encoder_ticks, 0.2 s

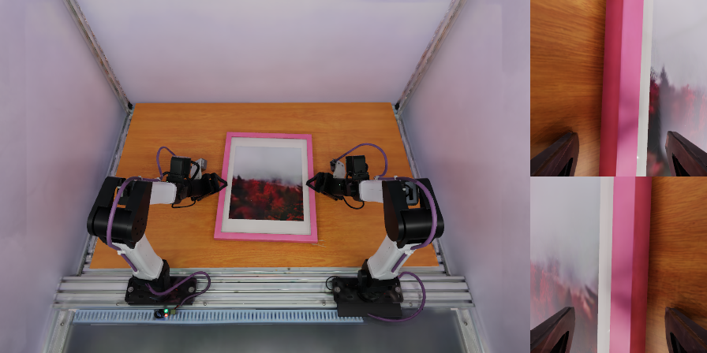R joints 5 99 39 3 -35 25, 346 -180 34, 40 60 -69, -1 -75 -66, 59. L joints -9 99 38 8 32 -30, 343 163 32, 42 -60 -69, 2 -75 66, 59. Camera -163 4 967, 51 -1 -86, 0 -100 1
2102,3173,2496,2083,1652,2330,59,1950,3175,2477,2138,2412,1710,59

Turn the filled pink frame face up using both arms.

2100,3161,2500,2065,1655,2330,60,1953,3168,2487,2119,2412,1718,60
